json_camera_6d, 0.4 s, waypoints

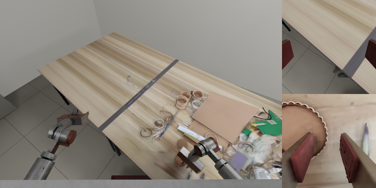R 304 479 914, 2 64 76, 69 55 -48, 30. L -416 137 932, -1 -15 99, 100 -2 0, 84. Base. Camera 1042, -1 -64 -77
{"right": {"position": [0.304, 0.479, 0.914], "rotation": [0.728, -0.532, 0.432, 0.685, 0.550, -0.478], "gripper": 0.030}, "left": {"position": [-0.416, 0.137, 0.932], "rotation": [-0.022, -0.989, -0.149, 1.000, -0.023, 0.002], "gripper": 0.084}, "base": [0.000, 0.000, 0.000]}

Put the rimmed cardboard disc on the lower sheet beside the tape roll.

{"right": {"position": [0.304, 0.489, 0.924], "rotation": [0.728, -0.532, 0.432, 0.685, 0.550, -0.478], "gripper": 0.030}, "left": {"position": [-0.416, 0.137, 0.932], "rotation": [-0.022, -0.989, -0.149, 1.000, -0.023, 0.002], "gripper": 0.084}, "base": [0.000, 0.000, 0.000]}
